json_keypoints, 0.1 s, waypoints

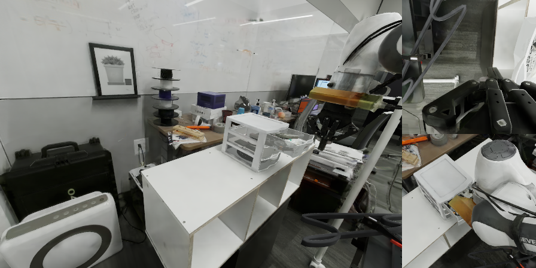R 390 -57 160, 1 4 -100, 100 3 1, 0. Camera 274 548 363, 71 -59 -38, -61 -79 8
{"arm": {"points": [389.5, -61.4, 279.8, 380.2, -57.1, 159.9, 400.2, -56.5, 160.0]}}

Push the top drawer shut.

{"arm": {"points": [419.0, -65.9, 280.7, 408.6, -62.0, 160.8, 428.6, -62.2, 160.7]}}
